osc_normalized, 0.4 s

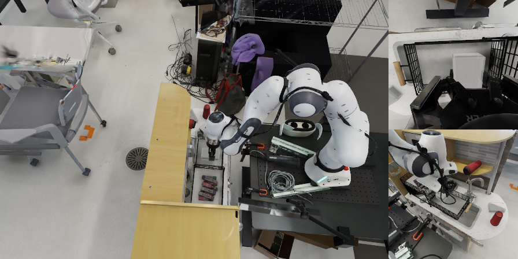R 554 -49 138, -1 7 -100, -1 100 7, 62. Camera 572 594 1469, 6 -51 -86, -99 -12 0

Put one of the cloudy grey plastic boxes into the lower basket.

[0.000, 0.003, 0.003, 0.000, 0.000, 0.000, 0.51]
